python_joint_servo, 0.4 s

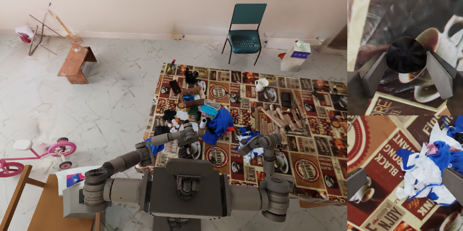R joints 126 -58 -90 -119 42 133 -20, 373 -418 130, 28 0 -96, 62 -76 18, 80. L joints -126 -112 161 -73 -30 102 -98, 403 -31 35, -2 -5 -100, 35 -93 4, 40. Camera -121 45 1331, 52 3 -86, 6 -100 0
right.servo_j([2.198, -1.021, -1.566, -2.069, 0.731, 2.328, -0.353])
right.gripper.move(0.080)
left.servo_j([-2.205, -1.958, 2.802, -1.279, -0.520, 1.779, -1.713])
left.gripper.move(0.040)

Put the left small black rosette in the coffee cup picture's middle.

left.servo_j([-2.173, -1.971, 2.796, -1.255, -0.467, 1.768, -1.683])
left.gripper.move(0.029)
